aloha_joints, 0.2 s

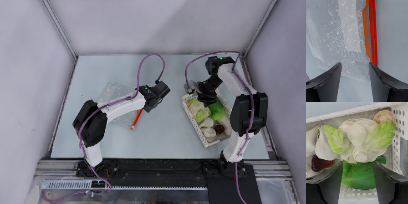R joints 9 107 91 -81 -23 -93, 311 -222 129, -16 37 -92, 98 19 -9, 48. L joints -48 105 79 -46 -36 -5, 316 97 112, 60 20 -77, -42 -74 -52, 44. Camera -171 9 958, 50 3 -86, 1 -100 -3
[-0.836, 1.838, 1.377, -0.809, -0.627, -0.095, 0.52, 0.159, 1.860, 1.590, -1.421, -0.405, -1.616, 0.57]

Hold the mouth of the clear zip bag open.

[-0.884, 1.929, 1.313, -0.732, -0.799, -0.206, 0.53, 0.159, 1.860, 1.590, -1.421, -0.405, -1.616, 0.56]
